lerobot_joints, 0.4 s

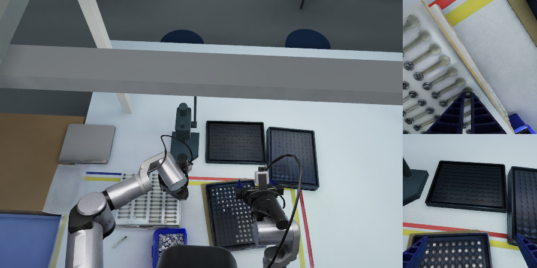R joints -12 -7 -6 -137 -13 87 -92, 443 -220 225, 80 11 -59, 14 -99 0, 103. L joints -72 32 -65 -71 72 81 65, 410 75 77, 0 -5 -100, -50 -87 4, 10. Camera 80 -24 1280, 46 0 -89, 4 -100 2
{"right_j1.pos": -11.6, "right_j2.pos": -7.5, "right_j3.pos": -6.0, "right_j4.pos": -137.2, "right_j5.pos": -13.2, "right_j6.pos": 87.2, "right_j7.pos": -91.7, "right_grip.pos": 100, "left_j1.pos": -72.2, "left_j2.pos": 31.9, "left_j3.pos": -65.1, "left_j4.pos": -71.4, "left_j5.pos": 71.8, "left_j6.pos": 81.2, "left_j7.pos": 65.2, "left_grip.pos": 10}

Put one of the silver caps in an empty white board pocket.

{"right_j1.pos": -11.6, "right_j2.pos": -7.5, "right_j3.pos": -6.0, "right_j4.pos": -137.2, "right_j5.pos": -13.2, "right_j6.pos": 87.2, "right_j7.pos": -91.7, "right_grip.pos": 100, "left_j1.pos": -71.9, "left_j2.pos": 31.5, "left_j3.pos": -65.4, "left_j4.pos": -70.7, "left_j5.pos": 71.6, "left_j6.pos": 80.7, "left_j7.pos": 65.5, "left_grip.pos": 0}
